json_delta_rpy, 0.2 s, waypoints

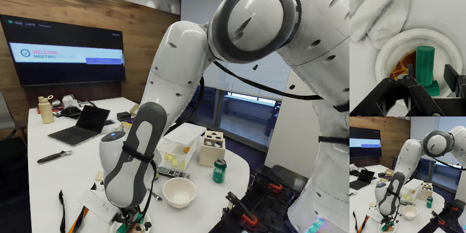R 456 376 62, 0 0 -100, 94 34 0, 47. Camera 43 505 609, 71 -62 -34, -65 -76 3

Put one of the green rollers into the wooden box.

{"arm": {"position": {"x": 0.0, "y": -2.6, "z": -5.0}, "rotation": {"roll": -0.1, "pitch": 0.2, "yaw": 0.1}, "grip": 0.45}}
